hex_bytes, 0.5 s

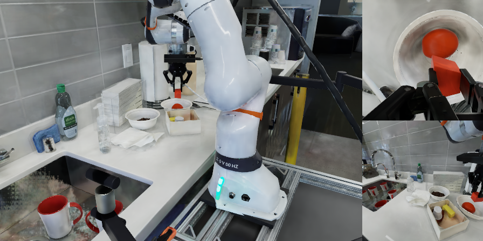R -17 396 1300, 0 100 0, -100 0 -1, 30. Camera 526, 0 39 92, 100 0 0

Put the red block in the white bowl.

76083880980580E82FFFF
